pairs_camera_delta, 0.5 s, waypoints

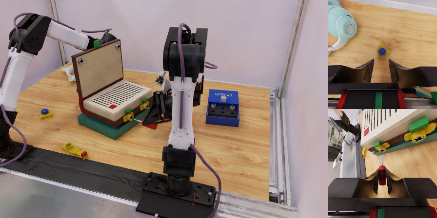R -57 42 1001, -88 24 40, 45 16 88, 21. L -238 -154 1331, 13 20 97, 99 8 -15, 47. Camera 623, 0 -86 -52

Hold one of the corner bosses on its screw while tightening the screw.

R: grip=-21 | L: position x=+4 y=-8 z=+9 rotation rx=+2.2 ry=-0.5 rz=-1.1 grip=-1
